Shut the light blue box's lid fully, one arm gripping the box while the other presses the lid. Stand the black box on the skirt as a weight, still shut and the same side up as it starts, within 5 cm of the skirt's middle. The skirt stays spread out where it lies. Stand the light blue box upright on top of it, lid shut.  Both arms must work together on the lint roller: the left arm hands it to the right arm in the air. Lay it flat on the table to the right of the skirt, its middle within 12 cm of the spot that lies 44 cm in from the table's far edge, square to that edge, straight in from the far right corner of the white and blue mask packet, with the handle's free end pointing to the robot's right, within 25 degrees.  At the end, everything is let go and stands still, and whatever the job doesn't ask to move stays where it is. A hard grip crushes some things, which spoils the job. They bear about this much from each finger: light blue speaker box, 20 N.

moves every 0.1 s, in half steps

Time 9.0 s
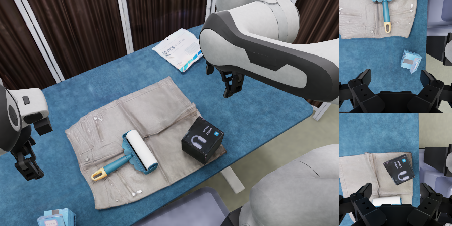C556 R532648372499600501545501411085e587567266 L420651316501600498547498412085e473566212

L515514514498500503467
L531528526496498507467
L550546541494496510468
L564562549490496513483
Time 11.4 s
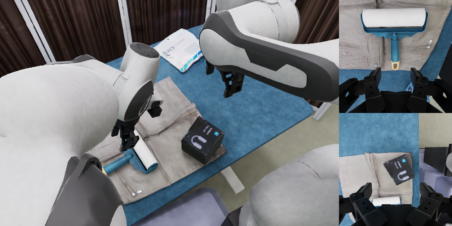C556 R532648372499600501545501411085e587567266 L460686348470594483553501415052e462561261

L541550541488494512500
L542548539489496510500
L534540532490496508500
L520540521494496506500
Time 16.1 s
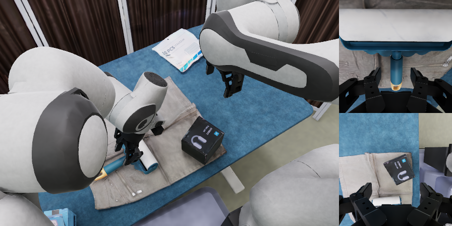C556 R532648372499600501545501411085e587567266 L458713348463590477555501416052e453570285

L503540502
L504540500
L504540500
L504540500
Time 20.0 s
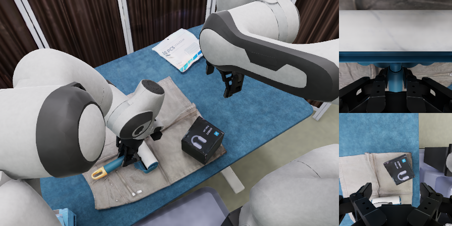C556 R532648372499600501545501411085e587567266 L457720348464591477554500416024e451574290

L502450501500490500490
L504436505500480500490
L509440508501464498490
L512450512500454496490
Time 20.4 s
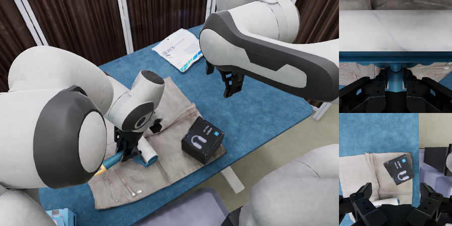C556 R532648372499600501545501411085e587567266 L457713349465590474561501421024e453571286

L512462514500446496490
L514472515499440497490
L516478516501436498490
L518480520501436498490
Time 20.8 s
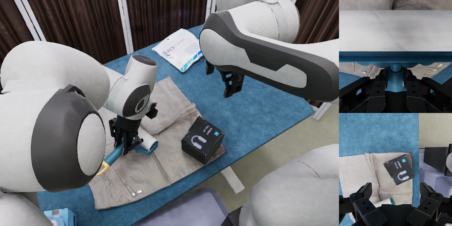C556 R532648372499600501545501411085e587567266 L458706352473590467579501439024e453570285

L519484523500436496490
L519486523500436496490
L518488525498434496490
L518488525498434496490
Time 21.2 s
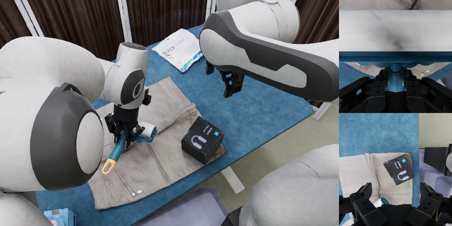C556 R532648372499600501545501411085e587567266 L459701354483591462593502464024e452571285

R488502497500508504470 L519490527498434496490
R474506494499516509470 L520492528499434495490
R450510491498530515470 L520494528499434495490
R429516486498540522486 L520494528498434496490
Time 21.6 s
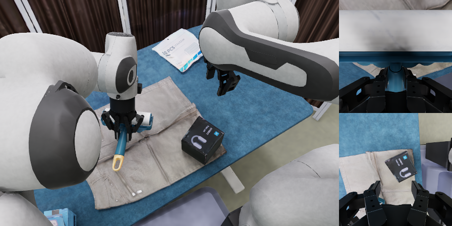C556 R529648372495600501538503407055e587567266 L461697357495591459600502492024e451571285

R416522480497544524500 L519492530496434495490
R413526478497548524500 L519490530496436495490
R413526478496548526500 L518490532496436495490
R415526479496550526500 L518490532498434496490
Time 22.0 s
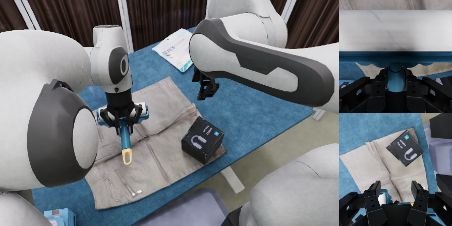C556 R517650370483598503516506401055e586567265 L463693361507591460598501521024e450571285

R415526479496550526500 L518488532498434496490
R416526480496550526500 L517486531498434496490
R417524479496550526500 L517484531498434496490
R417524479496550526500 L515480530498434496490
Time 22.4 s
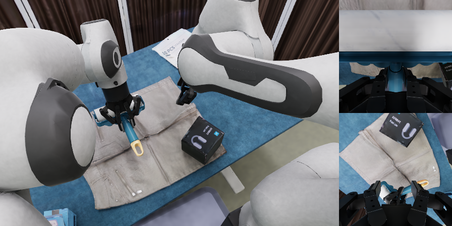C556 R504653367471595508491505401055e586567265 L465691364519591463588501548024e449571285

R421526481496550526500 L515478530499434497490
R422530482496550526500 L512474530501434498490
R433540488497540521500 L512472530501434498490
R444546492496528514500 L509474528503438499490
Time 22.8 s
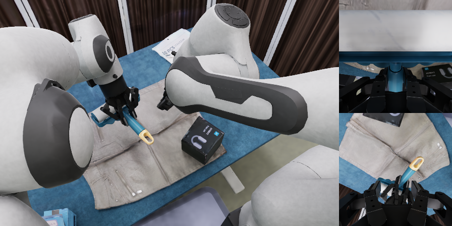C556 R494655365462591515469503405055e585567265 L467687369529590469571501571024e449570284

R460542497496518507500 L507480520503450499490
R471542501495512504500 L505486515503456499490
R475540504496508502500 L506490510501458498490
R476538505496506502500 L507492509501460498490
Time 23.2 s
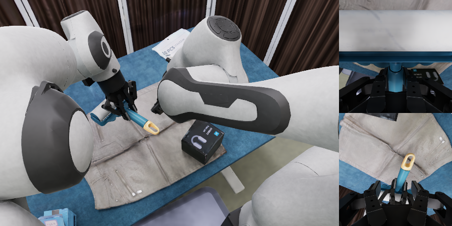C556 R490660366461591517464502407055e583565269 L468684371534591475557501582024e449569282

R478536501496504502500 L503494507503464499490
R481530500 L501496505503470499490
R482528499 L501496505503472499490
R482526499e474490520 L501496505501472498490
